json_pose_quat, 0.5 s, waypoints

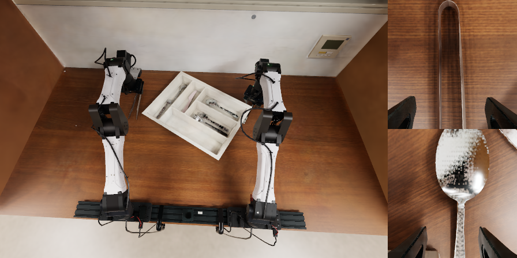R 523 -286 42, 5 -2 -100, -50 -87 -1, 44. L 565 310 50, 23 0 -97, -6 -100 -2, 59. Camera -29 -22 819, 45 2 -89, 5 -100 0
{"right": {"position": [0.523, -0.286, 0.042], "rotation": [0.003, 0.965, -0.260, 0.024], "gripper": 0.044}, "left": {"position": [0.565, 0.310, 0.050], "rotation": [0.006, -0.993, 0.032, -0.114], "gripper": 0.059}}

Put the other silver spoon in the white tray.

{"right": {"position": [0.518, -0.289, 0.013], "rotation": [0.005, 0.966, -0.258, -0.004]}, "left": {"position": [0.557, 0.310, 0.015], "rotation": [0.001, -0.997, 0.026, -0.079]}}
